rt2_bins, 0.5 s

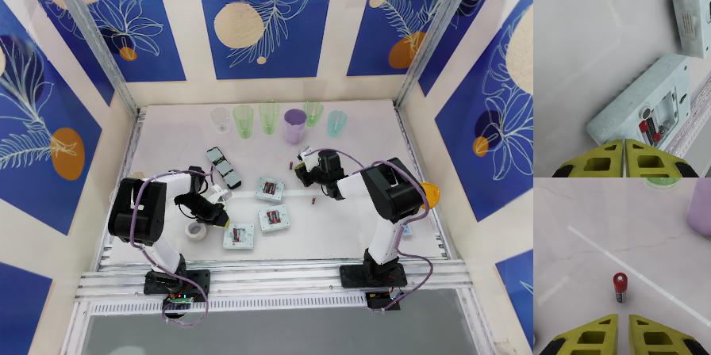R 392 -104 45, 64 54 -55, 63 -77 -2, 5. L 176 160 39, -27 -60 -75, -32 -68 66, 0. Camera -203 24 971, 52 -1 -86, -3 -100 -1

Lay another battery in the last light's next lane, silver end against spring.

0 127 128 127 128 128 128 243 128 127 128 129 128 127 255
